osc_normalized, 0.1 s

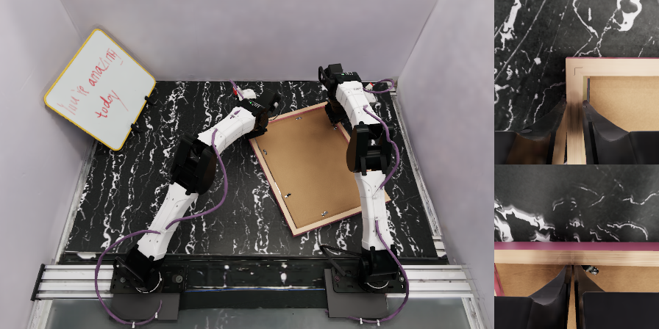R 549 -288 27, 22 -39 -89, -94 -32 -9, 5. L 497 23 27, 56 20 -80, 35 -93 2, 15. Camera -189 33 957, 51 0 -86, 0 -100 0

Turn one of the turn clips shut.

[0.000, 0.000, 0.000, 0.004, 0.002, 0.006, 0.62, -0.005, 0.005, -0.012, 0.005, 0.028, -0.001, 1.00]
